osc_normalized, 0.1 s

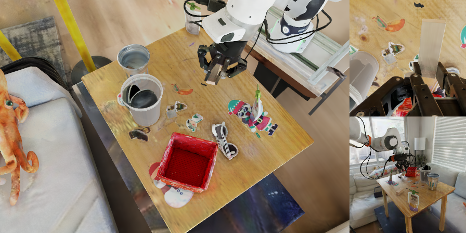R 611 70 137, 25 -6 -97, -52 83 -19, 27. Camera 985 340 775, -30 -35 -89, -75 66 -1

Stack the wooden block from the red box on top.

[-0.077, -0.051, -0.001, 0.000, 0.007, -0.058, 1.00]
